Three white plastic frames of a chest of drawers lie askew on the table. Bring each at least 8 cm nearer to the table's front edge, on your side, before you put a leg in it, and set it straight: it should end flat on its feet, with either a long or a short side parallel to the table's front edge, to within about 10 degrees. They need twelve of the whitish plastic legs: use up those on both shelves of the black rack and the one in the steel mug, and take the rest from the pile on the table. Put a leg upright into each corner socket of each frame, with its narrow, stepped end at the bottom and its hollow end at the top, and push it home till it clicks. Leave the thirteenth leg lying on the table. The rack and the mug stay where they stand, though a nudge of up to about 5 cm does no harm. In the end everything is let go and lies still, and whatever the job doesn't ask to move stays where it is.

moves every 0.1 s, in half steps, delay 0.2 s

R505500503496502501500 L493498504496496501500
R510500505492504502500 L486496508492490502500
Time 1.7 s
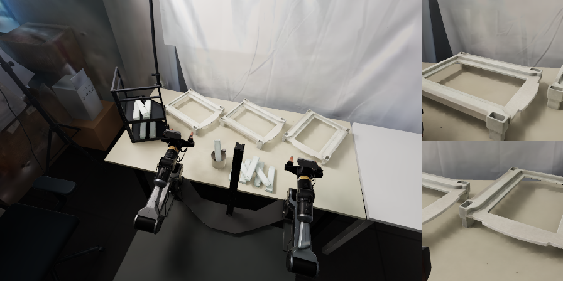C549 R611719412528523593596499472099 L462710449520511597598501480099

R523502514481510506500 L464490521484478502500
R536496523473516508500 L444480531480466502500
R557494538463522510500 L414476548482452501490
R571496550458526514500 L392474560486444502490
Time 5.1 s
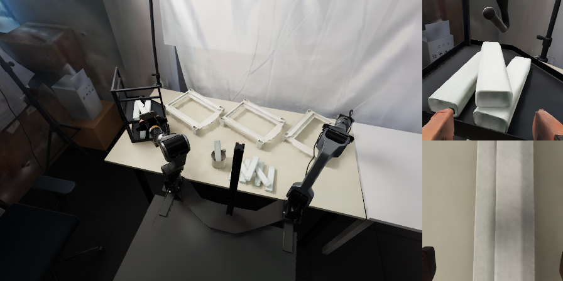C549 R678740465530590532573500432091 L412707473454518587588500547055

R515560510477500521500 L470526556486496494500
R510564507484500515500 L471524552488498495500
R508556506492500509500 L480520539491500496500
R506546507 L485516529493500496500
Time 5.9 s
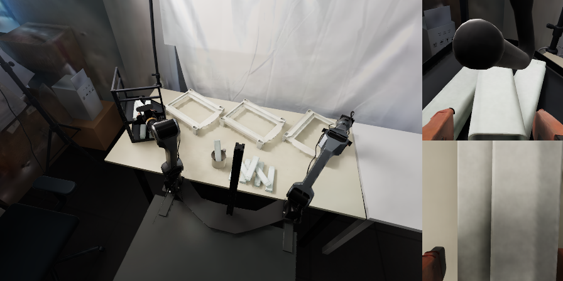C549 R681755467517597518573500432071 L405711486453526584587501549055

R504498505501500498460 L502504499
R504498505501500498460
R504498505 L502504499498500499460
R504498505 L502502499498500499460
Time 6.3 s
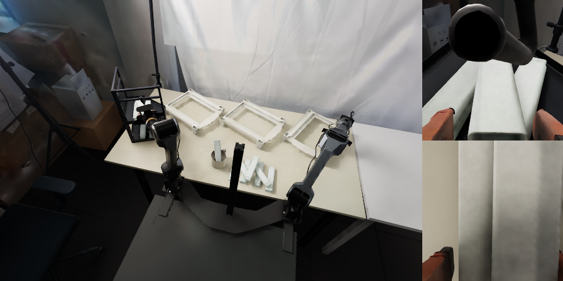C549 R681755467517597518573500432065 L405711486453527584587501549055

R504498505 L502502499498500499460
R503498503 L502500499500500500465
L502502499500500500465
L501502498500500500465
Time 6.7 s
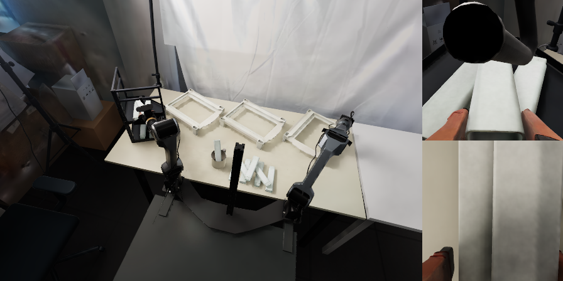C549 R681755467517597518573500432065 L405712486453528584587501549036

R495496491502504499490
R492492479502510499490
R479494454502522499490 L501490498502500501490
R467494430501532502490 L501478498507500504490
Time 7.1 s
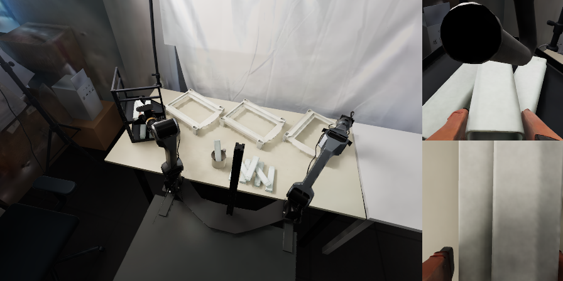C549 R681755467518597519573500431065 L405712486453528584587501549036

R459494416501542502490 L505470490507500504490
R453494409499546502490 L512464482
R452494412501550502490 L519468465501500502490
R451494416501550502490 L527478451498500499490
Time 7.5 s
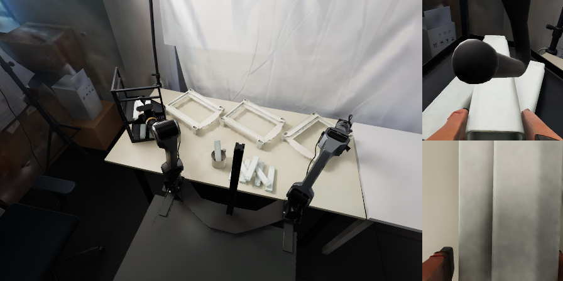C549 R676755457521596516560500420065 L405709485453525584587501549036

R451494425501550502490 L534486436494500495490
R451494431501550502490 L538490429494500495490
R455494438501552502490 L534492424506492484490
R459492443501554502490 L527496419518484474490
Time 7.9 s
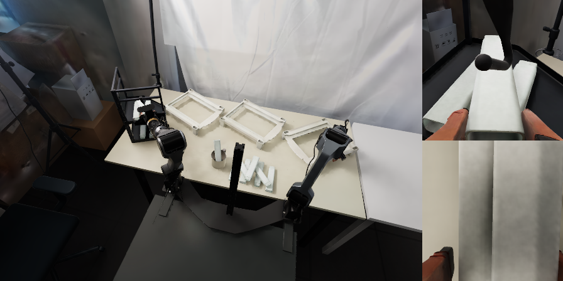C549 R670755445524597510539500408065 L409705479453526584587501549036

R467492449501556502490 L517500420532476460490
R470492453500556500490 L511502424541472453490
R475492457498554501490 L505504430544470450490
R480494460498554501490 L502506435546470449490
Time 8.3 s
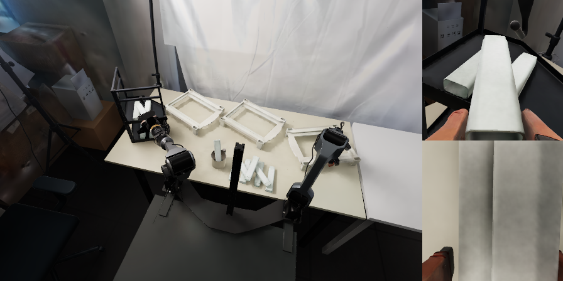C549 R663755436526597502508500400065 L415704464449525583582483555036

R484494467497542503490 L497512440543470448490
R488494474497532503490 L492518444541468449490
R490494480496518501490 L482528451535464448490
R491494484496510501490 L474540453526460447490
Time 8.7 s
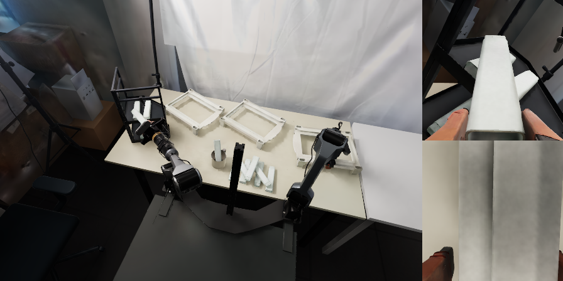C549 R661755432526597496482501402065 L416704454443519580562446557036

R492494488496506501490 L460554464502456456490
R492494488 L451568473479454464490
R492494488 L444578487451460481490
R494494487 L444574500436468493490
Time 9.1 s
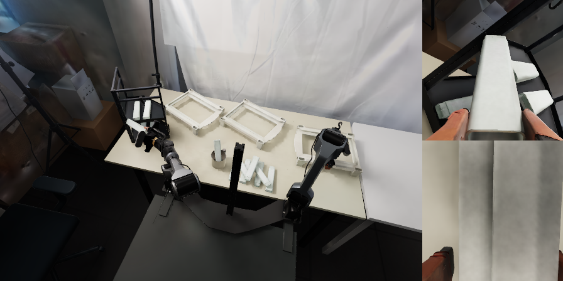C549 R661755431525597495477501403065 L412712448434528569531426560036

R495494489 L447572511426478504490
R496494493 L449570519424482511490
R499496496 L452572522423486516490
L455572523426488519490
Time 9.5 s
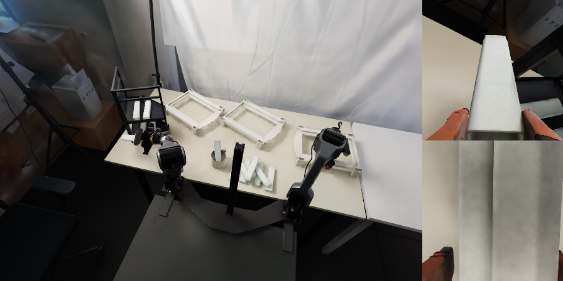C549 R660755431525597493476500403065 L403726448426553542514451586036

L464576519438490518490
L470574517451490516490
L482568511472494512490
L492562509488498510490
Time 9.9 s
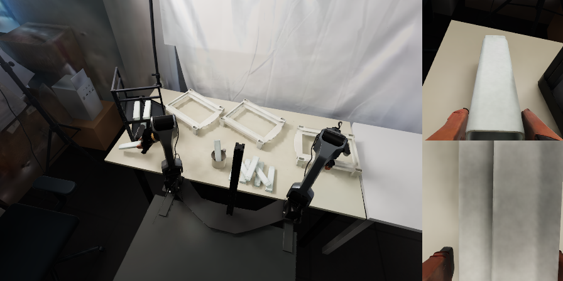C549 R660754430525597493476499403065 L397740451421559513511492599036

L500552506500500506490
L505548503502500506490
L508552498
L511558495
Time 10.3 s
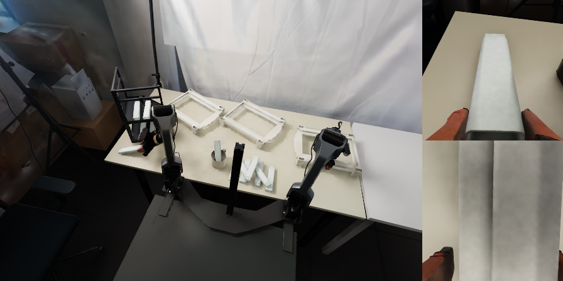C549 R660754430525597493476499403065 L396750452417556507508500600036

L510556493496502495490
L512552492498502492490
L512540492497502490490
L512532492497502490490
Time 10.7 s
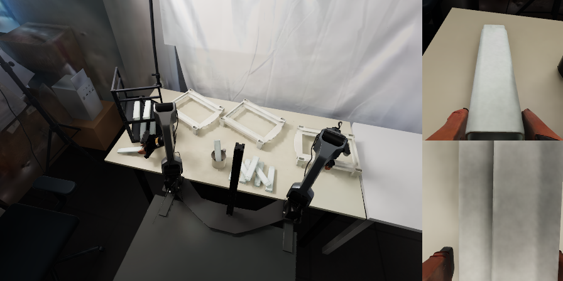C549 R660754430525597493476499403065 L396754453415552507508500600036

L510528491495502489490
L510526491495502489490
L510526491495502489490
L510524491495502491490
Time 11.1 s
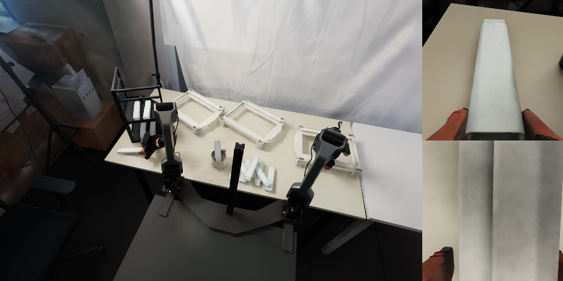C549 R660754430525597493476499403065 L396756453415552508508499600036

L510522493495500491490
L509520493497500490490
L507516494498500492490
L505510496
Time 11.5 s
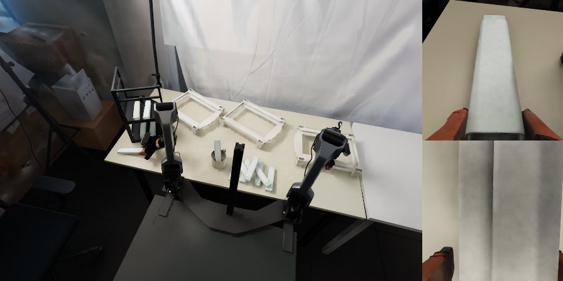C549 R660754430525597493476499403065 L396757453415552508509500600036

L503504497
hold
hold
hold
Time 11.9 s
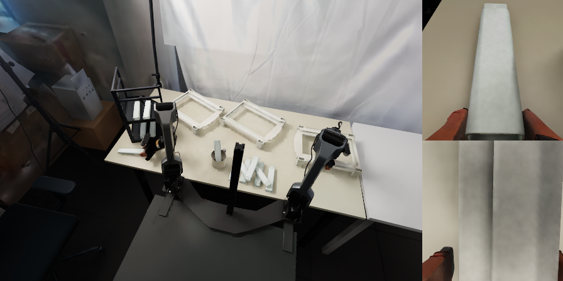C549 R660754430525597493476499403065 L397759452417556508509500600036

L498496501
L498496501
L498496501
L498496501
L498496501
L498496501
hold
R500500500500500500528 L498498501501500502521
R500500500500500500528 L498498501501500502521
R500500500500500500523 L498500501500500500518
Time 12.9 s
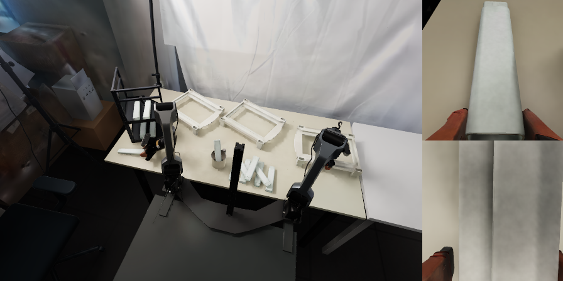C549 R660754430525597493476499403066 L397759452418556508510501600037

L493488506502500506500
R498504499 L491486507502500508500
R498504499 L491486505502500508500
R499504498 L493488504502500506500
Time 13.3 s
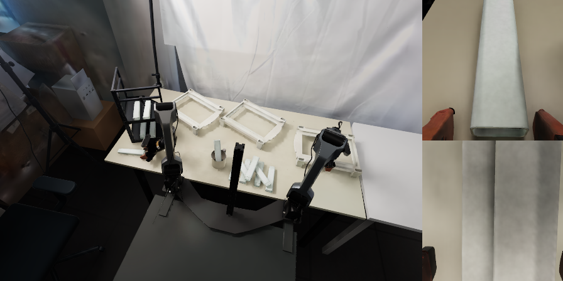C549 R660754430525596494476500403091 L398761451419559507510502600055

R499504498 L497492503
R498504499 L499496502
R496490499 L509490502
R492476500 L519484501
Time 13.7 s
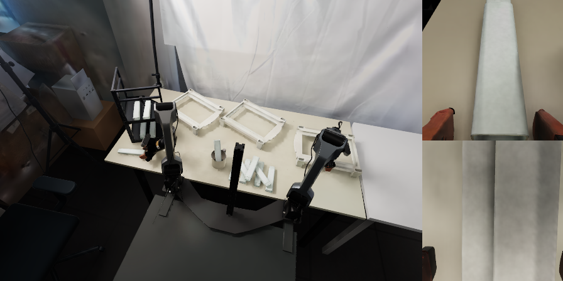C549 R660754430525596494476500403091 L398760451418557507510502600055

R484446502 L535472500500504500500
R477418507 L545462497498508501500
R448414523508502506500 L534460503494528502500
R423424537512506513500 L519460509491546505500
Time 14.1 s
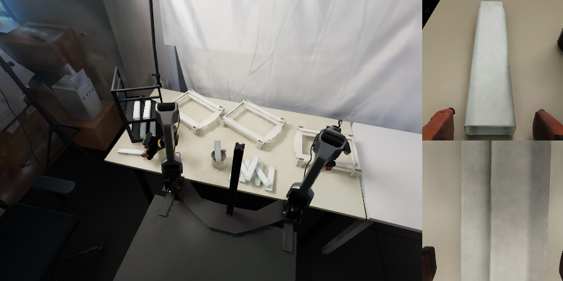C549 R659749430526596493476499403091 L401757453418556509512501599055

R387450555517510522500 L500468521490558507500
R364468570519514530500 L493476535490564507500
R350484579523518535500 L489486541493562504500
R345492582523520537500 L489492541495560504500
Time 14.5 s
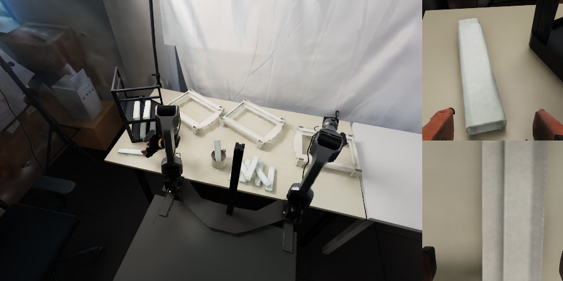C549 R650739435521598497475503403091 L403750453419554522530505595055

R345494582521520538500 L491498540496554501500
R345496584521520538500 L493502540500550500500
R346498586521522538500 L494504537501548498495
R346504586520522540500 L493504533503546497495
